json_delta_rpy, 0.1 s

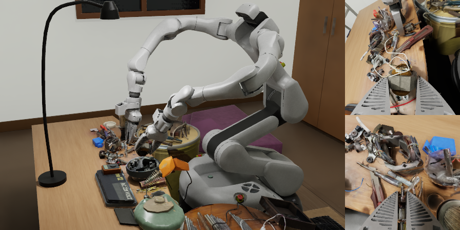R 587 -171 26, 16 5 -99, 28 -96 0, 18. L 563 28 58, 34 -48 -81, -92 -1 -39, 70. Camera 1014 1693 864, -32 -88 -34, -94 34 0

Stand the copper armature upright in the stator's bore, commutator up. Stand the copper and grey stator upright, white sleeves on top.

{"right": {"grip": 0.07}, "left": {"position": {"x": -0.1, "y": -0.5, "z": -0.7}, "rotation": {"roll": -3.4, "pitch": -0.5, "yaw": 2.1}, "grip": 0.49}}
